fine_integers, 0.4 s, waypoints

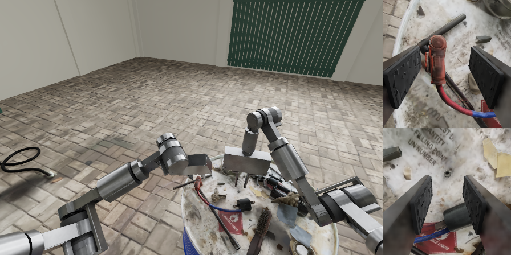R 566 -215 60, 0 0 -100, -25 -97 0, 30. L 584 -33 85, 36 -31 -88, -18 -95 26, 47. Base. Camera 55 -2 688, 83 -1 -55, -1 -100 0
56648,-21475,6010,31129,-3893,41,3014,58416,-3254,8531,27783,-1854,5646,4674,0,0,0

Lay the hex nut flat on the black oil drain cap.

56799,-21868,4579,29592,-10433,-52,2028,58416,-3253,8525,27792,-1858,5657,4640,-23,-2,2
